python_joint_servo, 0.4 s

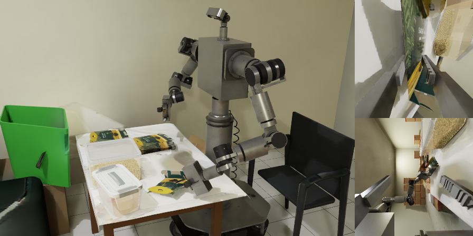R joints 109 -56 9 97 44 22 -106, 308 -120 220, 43 90 -1, -1 0 -100, 78. L joints -78 -65 100 -91 -78 43 -17, 396 383 38, 50 -65 -57, 36 -44 82, 23. Camera 905 1739 908, -32 -88 -34, -94 34 0
right.servo_j([1.908, -0.981, 0.157, 1.694, 0.770, 0.384, -1.857])
right.gripper.move(0.078)
left.servo_j([-1.363, -1.142, 1.749, -1.580, -1.353, 0.743, -0.295])
left.gripper.move(0.023)

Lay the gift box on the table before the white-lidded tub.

right.gripper.move(0.077)
left.servo_j([-1.336, -1.098, 1.767, -1.628, -1.276, 0.735, -0.380])
left.gripper.move(0.024)
